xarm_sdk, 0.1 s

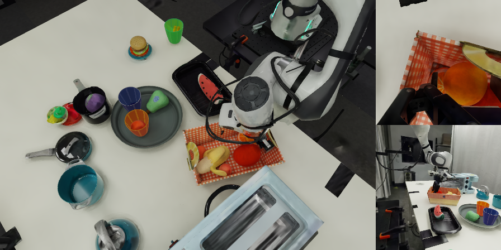R 463 224 71, -30 7 -95, 21 98 1, 70. Camera 849 324 811, -31 -34 -89, -73 68 0
arm.set_servo_cartesian([462.9, 224.3, 70.5, 179.6, -18.0, 168.3])
arm.set_gripper_position(677)

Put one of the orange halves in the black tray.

arm.set_servo_cartesian([462.9, 224.4, 70.3, 179.6, -18.0, 168.3])
arm.set_gripper_position(631)
